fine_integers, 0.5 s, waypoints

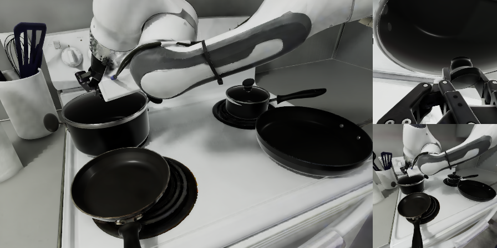R 784 489 159, 66 12 -74, -19 98 0, 36. Camera 182 568 398, 75 -40 -53, -49 -87 -2
78374,48900,15950,-2300,23947,823,3582

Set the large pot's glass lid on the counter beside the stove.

75827,47058,21582,-2238,23716,885,0
